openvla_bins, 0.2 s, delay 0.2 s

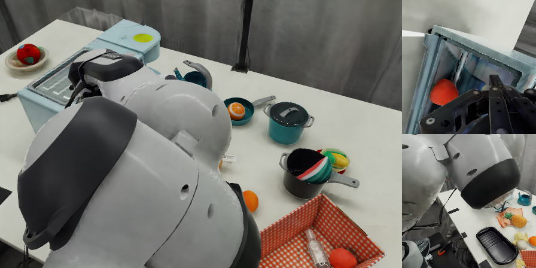R -300 -39 910, -73 12 67, -63 -52 -58, 0. Camera 790, 0 -70 -71

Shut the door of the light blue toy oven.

149 140 124 125 132 125 1
